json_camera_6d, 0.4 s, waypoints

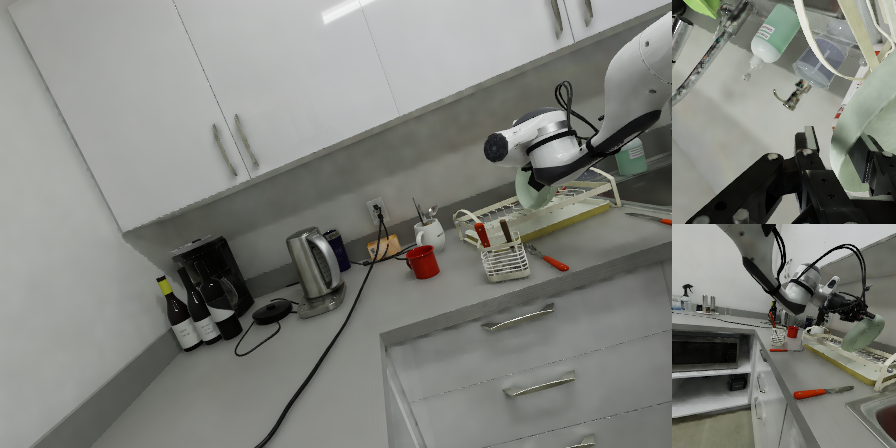R 662 -215 996, 80 -9 59, -41 64 65, 29. Camera 414, -37 -92 -15
{"arm": {"position": [0.662, -0.215, 0.996], "rotation": [0.434, 0.761, -0.481, -0.408, 0.643, 0.648], "gripper": 0.029}}

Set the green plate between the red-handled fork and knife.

{"arm": {"position": [0.660, -0.215, 1.000], "rotation": [0.431, 0.766, -0.476, -0.418, 0.637, 0.648], "gripper": 0.030}}
